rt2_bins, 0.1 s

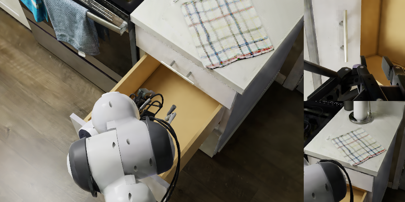R 618 -51 -108, 60 -59 -54, -38 38 -84, 32. Camera -57 0 1296, 43 -4 -90, -9 -100 0

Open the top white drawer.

0 133 123 128 128 128 128 162
